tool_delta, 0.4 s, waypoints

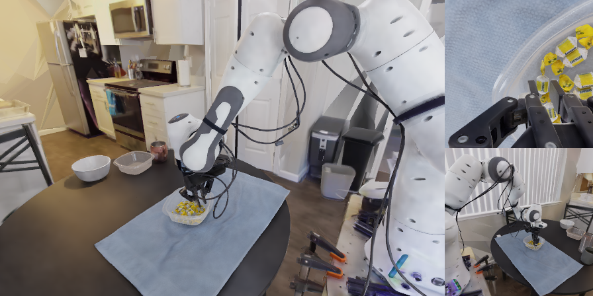R -79 528 698, 16 98 9, -84 18 -52, 20. Camera 568, 0 40 92, 100 0 0

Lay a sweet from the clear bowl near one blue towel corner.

R501504525500500500501
